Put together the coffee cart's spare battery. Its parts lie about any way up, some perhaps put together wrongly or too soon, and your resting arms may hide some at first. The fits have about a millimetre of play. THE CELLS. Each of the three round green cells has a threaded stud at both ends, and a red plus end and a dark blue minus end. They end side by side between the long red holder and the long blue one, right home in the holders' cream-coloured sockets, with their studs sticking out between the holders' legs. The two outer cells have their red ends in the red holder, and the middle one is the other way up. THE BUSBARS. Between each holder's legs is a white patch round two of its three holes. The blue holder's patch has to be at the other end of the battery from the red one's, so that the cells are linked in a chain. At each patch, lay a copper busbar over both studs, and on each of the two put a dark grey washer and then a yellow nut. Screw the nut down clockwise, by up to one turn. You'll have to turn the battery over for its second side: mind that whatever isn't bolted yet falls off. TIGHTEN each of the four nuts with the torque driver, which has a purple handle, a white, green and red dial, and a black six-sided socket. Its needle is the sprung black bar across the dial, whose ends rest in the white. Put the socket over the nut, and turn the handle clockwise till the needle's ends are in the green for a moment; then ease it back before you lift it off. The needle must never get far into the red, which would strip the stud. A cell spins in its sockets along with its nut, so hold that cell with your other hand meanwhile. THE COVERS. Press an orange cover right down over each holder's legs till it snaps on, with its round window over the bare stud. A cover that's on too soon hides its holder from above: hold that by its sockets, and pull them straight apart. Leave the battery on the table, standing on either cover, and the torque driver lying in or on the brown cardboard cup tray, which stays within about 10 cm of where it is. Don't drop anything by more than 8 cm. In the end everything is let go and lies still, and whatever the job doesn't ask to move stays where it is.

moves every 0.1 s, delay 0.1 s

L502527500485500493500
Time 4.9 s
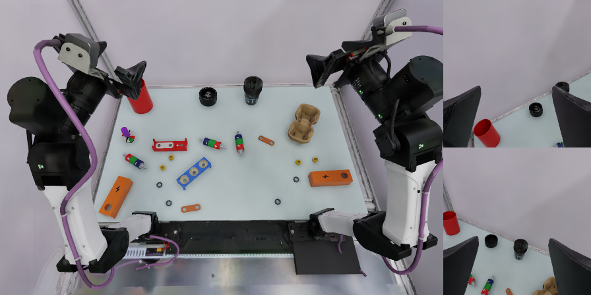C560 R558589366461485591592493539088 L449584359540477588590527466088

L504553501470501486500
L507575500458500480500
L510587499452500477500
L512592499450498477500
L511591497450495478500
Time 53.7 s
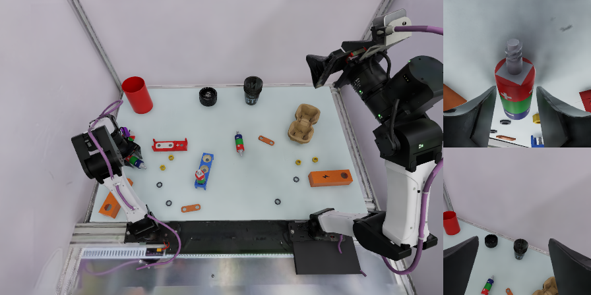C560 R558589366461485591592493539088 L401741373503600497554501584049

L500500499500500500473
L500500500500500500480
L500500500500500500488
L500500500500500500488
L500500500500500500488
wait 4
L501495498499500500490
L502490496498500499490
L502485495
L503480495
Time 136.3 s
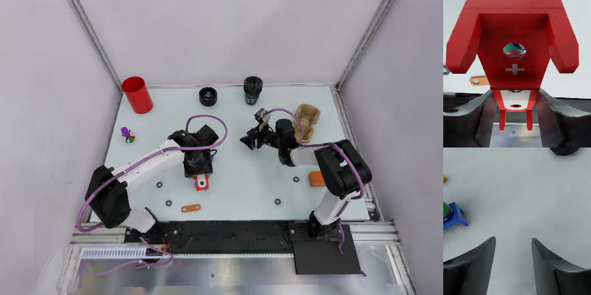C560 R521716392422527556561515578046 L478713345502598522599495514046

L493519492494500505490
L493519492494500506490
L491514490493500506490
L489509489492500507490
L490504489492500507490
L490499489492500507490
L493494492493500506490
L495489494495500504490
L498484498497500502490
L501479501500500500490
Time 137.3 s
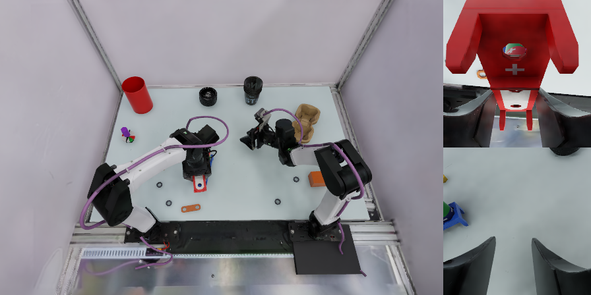C560 R521716392422527556561515578046 L476713343497599516599501514046

L503481503
L502486502
L501491500
L501492500
L501492501
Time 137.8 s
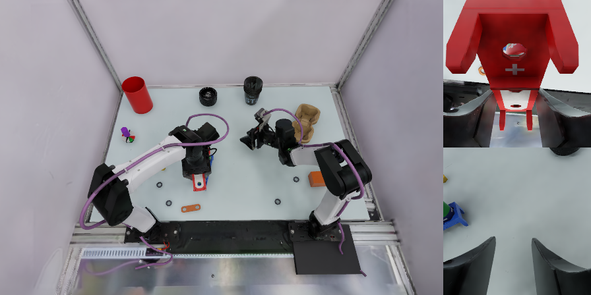C560 R521716392422527556561515578046 L476710343497599516599501514046

L502492501
L502492501
L501495501
L500498500
hold
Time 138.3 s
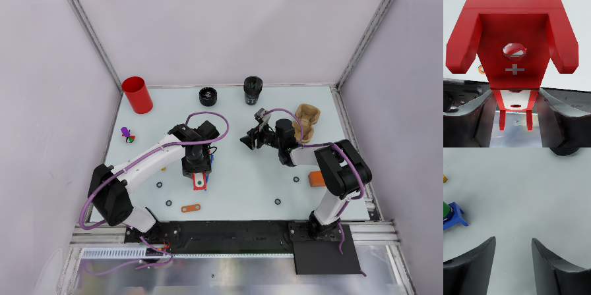C560 R521716392422527556561515578046 L476708343497599517599500514046

hold
hold
L500500501
L498500501
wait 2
L498503500
L499506500
L499508500
L499508500
L498508500
L498507500
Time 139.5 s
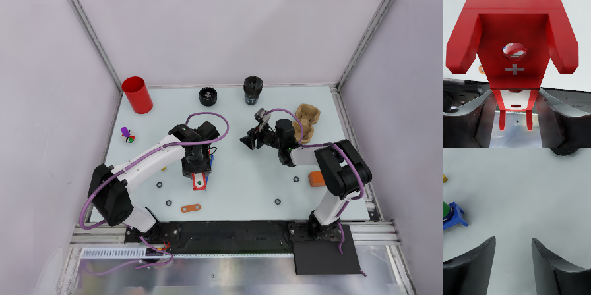C560 R521716392422527556561515578046 L476708343497599517599501514046

L498506500
L498506499
L498506499
L499505499
hold
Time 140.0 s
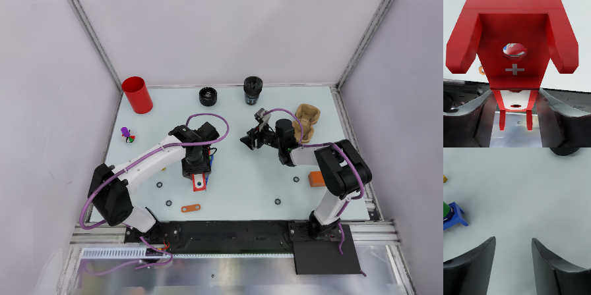C560 R521716392422527556561515578046 L476710343497599516599501514046

hold
hold
hold
hold
hold
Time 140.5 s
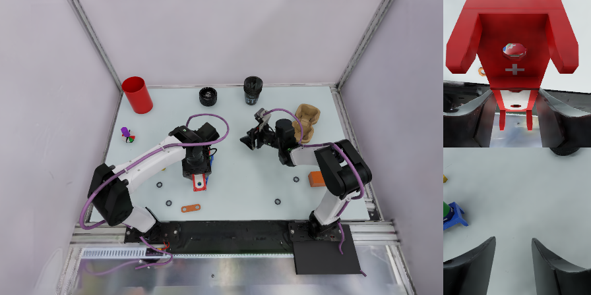C560 R521716392422527556561515578046 L476710343497599517599501514046

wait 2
L500500500
L500502501
L500504501
L500506500
L500508501
L500508501
L501507501
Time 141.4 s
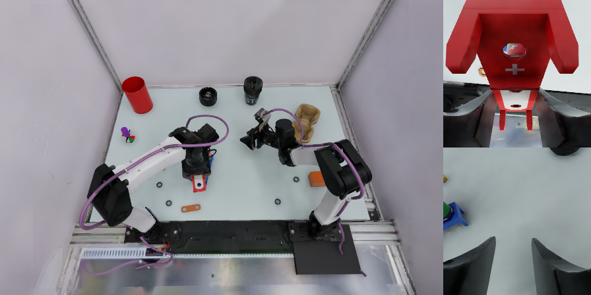C560 R521716392422527556561515578046 L476712343497599516599501514046

L501505501
L501503501
L500503501
L500503501
L500503500
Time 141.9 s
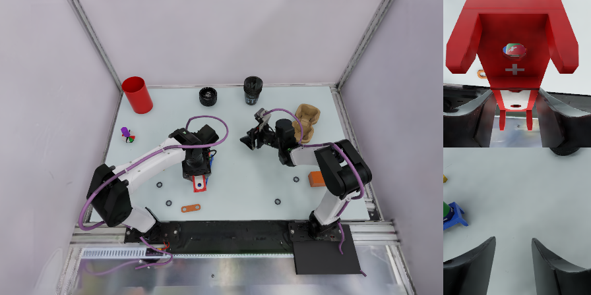C560 R521716392422527556561515578046 L476713343498598517599500514046

L499503500
L499503500
L499503500
L499503500
L499503500
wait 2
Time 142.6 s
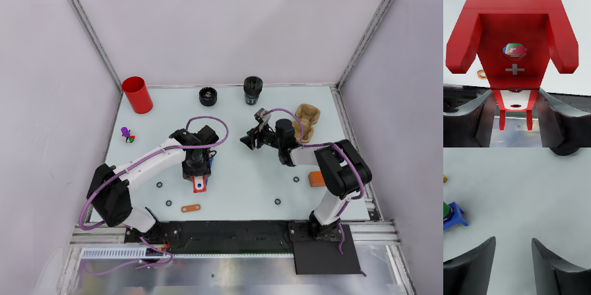C560 R521716392422527556561515578046 L476713343497599517599500513046

L501501501
L501502501
L501505501
L501508501
L501510501
L500513500
L498516497
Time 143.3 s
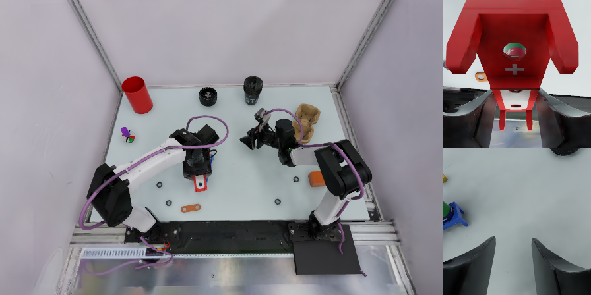C560 R521716392422527556561515578046 L477713344499598518599499514046

L496518495497500502490
L494518493496500503490
L493518492495500504490
L492518492495500505490
L492518492495500505490
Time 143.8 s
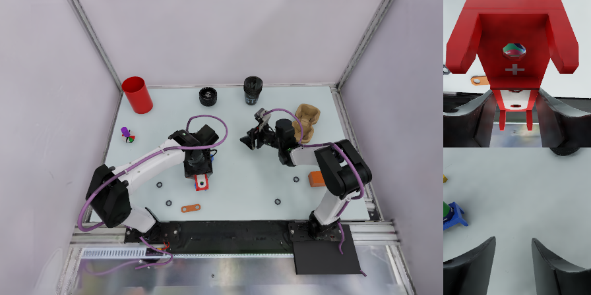C560 R521716392422527556561515578046 L478714345502598521599495513046

L492518492495500505490
L492518492495500505490
L492518492495500505490
L492518492495500505490
L491518491495500505490
L490518490494500505490
L488518489494500505490
L487518488494500505490
L486519487494500506490
L485519486494500506490
L484519485493500507490
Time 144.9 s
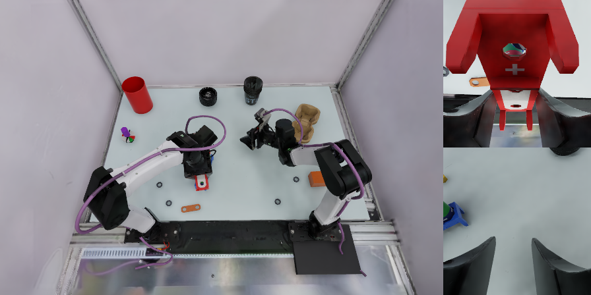C560 R521716392422527556561515578046 L478714345504597522599493513046

L483519484493500508490
L483519484492500508490
L483518484492500508490
L484518485492500508490
L484518485492500508490
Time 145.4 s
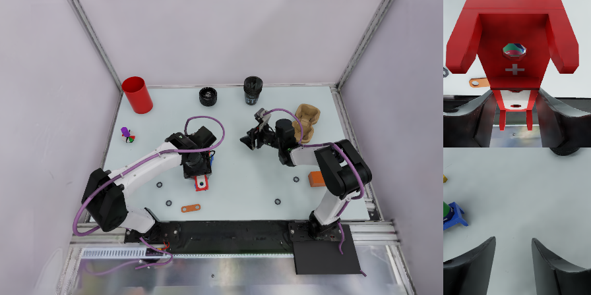C560 R521716392422527556561515578046 L478714345505597524599492513046

L484518485492500508490
L484518485492500508490
L484518485492500508490
L485518485492500508490
L484518485492500508490
L482519484492500508490
L481519483492500508490
L480519483492500508490
L480519483492500509490
L480519484492500509490
L480519484492500509490
